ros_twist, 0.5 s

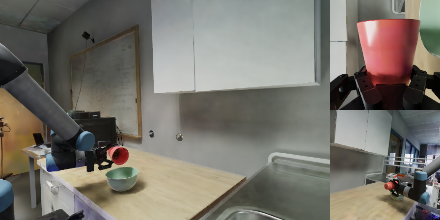R 496 125 140, 97 -26 -2, -2 -1 -100, 63. Camera -48 -690 386, 75 66 -4, 66 -75 -2

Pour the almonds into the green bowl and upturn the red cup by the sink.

twist: {linear: {x: -0.007, y: -0.029, z: -0.003}, angular: {x: 0.53, y: -0.14, z: -0.01}}
gripper: {position: 0.023}
